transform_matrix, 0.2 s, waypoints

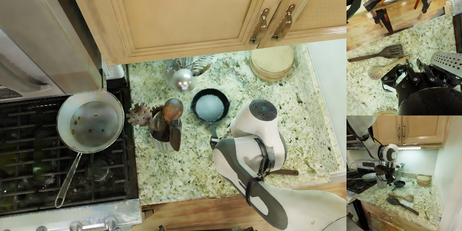R 428 -68 138, -13 14 -98, 30 95 9, 33. Camera 263 112 1104, 31 -1 -95, -5 -100 -1
matrix: -0.947 0.296 -0.126 0.428 0.279 0.950 0.137 -0.068 0.160 0.094 -0.983 0.138; gripper: 0.033

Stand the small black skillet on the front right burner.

matrix: -0.886 0.465 0.006 0.467 0.453 0.861 0.229 -0.074 0.102 0.206 -0.973 0.129; gripper: 0.032
